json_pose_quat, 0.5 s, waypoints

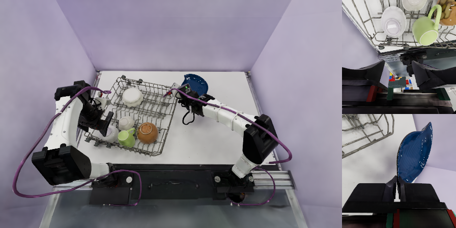R 391 -115 166, 75 -2 -66, 56 -52 64, 6. L 193 364 190, 2 1 -100, -24 -97 -2, 91. Camera -111 12 857, 51 0 -86, 0 -100 0
{"right": {"position": [0.391, -0.115, 0.166], "rotation": [0.207, 0.798, 0.442, 0.355], "gripper": 0.006}, "left": {"position": [0.193, 0.364, 0.190], "rotation": [0.007, -0.993, 0.121, -0.011], "gripper": 0.091}}

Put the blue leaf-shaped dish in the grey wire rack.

{"right": {"position": [0.378, 0.063, 0.191], "rotation": [0.136, 0.723, 0.578, 0.355], "gripper": 0.000}, "left": {"rotation": [0.008, -0.993, 0.120, -0.011], "gripper": 0.092}}
